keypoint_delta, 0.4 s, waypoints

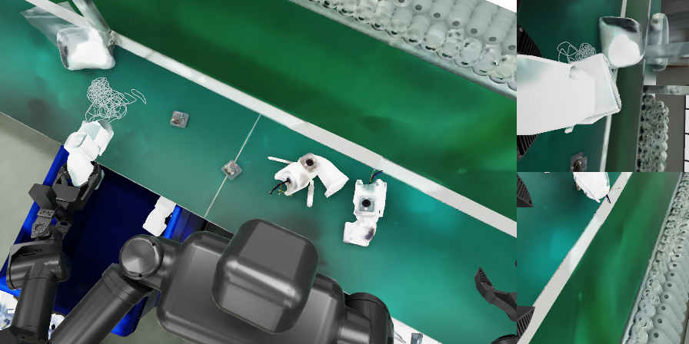R 586 934 -18, -16 58 80, 98 0 20, 94. L -507 1048 260, 19 37 91, 98 -1 -20, 60. Camera 1554, 0 98 22, 100 0 0

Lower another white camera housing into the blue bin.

L435511413407525512485530474
